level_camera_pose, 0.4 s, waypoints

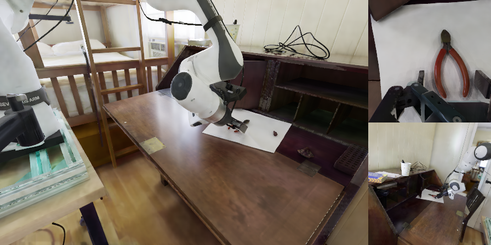R 199 342 608, 60 62 50, 63 0 -77, 75. Camera 354, 0 47 88, 100 0 0
R550585402560562550563500423075

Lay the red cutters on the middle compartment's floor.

R550585402560562550564501423071
